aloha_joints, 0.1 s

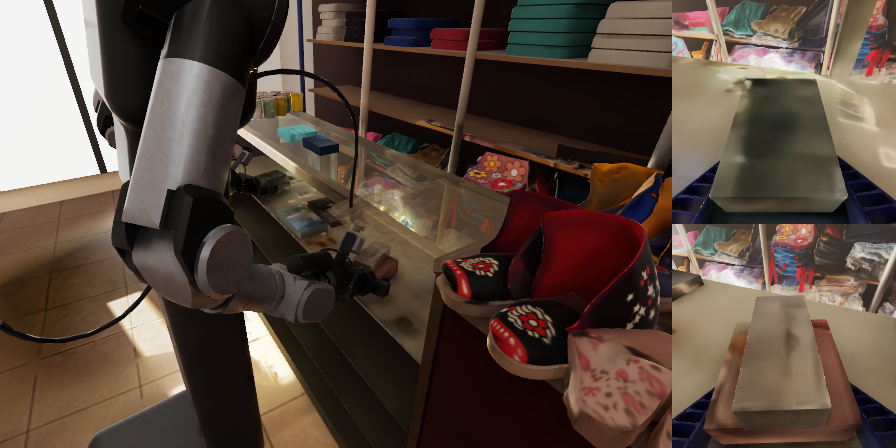R joints 17 -21 28 -86 -9 -14 -90, 304 -140 28, 87 36 -35, 38 -92 0, 96. L joints 14 31 -8 -66 37 -24 88, 329 470 27, 92 20 -34, 21 -98 0, 86. Camera -163 -675 553, 50 72 -49, 82 -57 0
[0.236, 0.541, -0.131, -1.155, 0.638, -0.417, 1.539, 0.83, 0.298, -0.369, 0.483, -1.501, -0.151, -0.253, -1.576, 0.93]

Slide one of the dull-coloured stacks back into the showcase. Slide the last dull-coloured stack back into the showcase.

[0.253, 0.552, -0.160, -1.182, 0.624, -0.428, 1.533, 0.44, 0.313, -0.366, 0.464, -1.502, -0.155, -0.262, -1.577, 0.53]
